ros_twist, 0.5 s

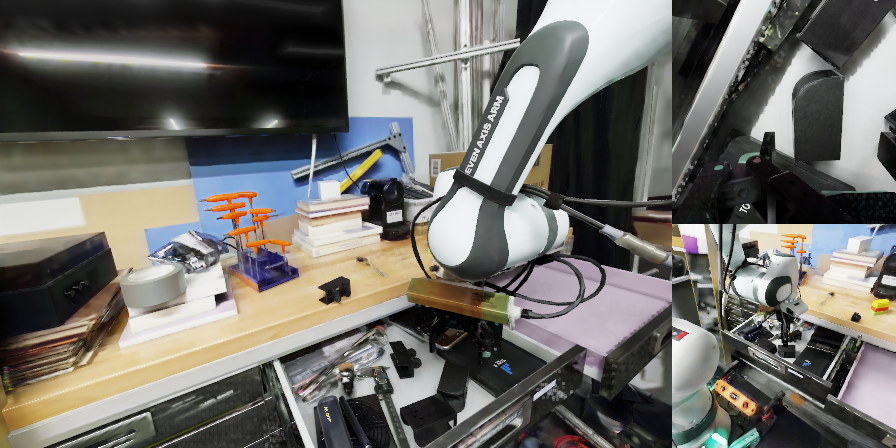R 414 38 288, 0 1 -100, 83 56 0, 73. Camera 89 383 657, 91 -36 -23, -38 -92 -7

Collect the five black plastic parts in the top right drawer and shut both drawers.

twist: {linear: {x: 0.000, y: -0.001, z: 0.003}, angular: {x: 0.00, y: 0.00, z: -0.01}}
gripper: {position: 0.073}
